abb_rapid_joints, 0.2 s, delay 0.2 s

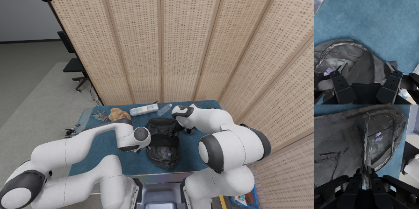R joints 18 -6 -8 -152 42 127 39, 343 -86 153, -24 52 -82, -91 17 37, 6. L joints -71 -62 42 -175 57 116 112, 259 108 211, 27 6 -96, 75 62 24, 68. Camera -114 -11 1091, 64 3 -77, 1 -100 -3
T_ROB_R: MoveAbsJ [18.1,-5.9,-8.4,-152.0,42.5,127.0,38.6], vmax, fine, tool0;
T_ROB_R: g_MoveTo 5.9;
T_ROB_L: MoveAbsJ [-70.6,-62.3,41.7,-174.6,57.4,115.8,112.2], vmax, fine, tool0;
T_ROB_L: g_MoveTo 67.9;

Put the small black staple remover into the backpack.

T_ROB_R: g_MoveTo 0.1;
T_ROB_L: MoveAbsJ [-61.4,-56.0,38.0,-170.5,49.8,117.5,107.3], vmax, fine, tool0;
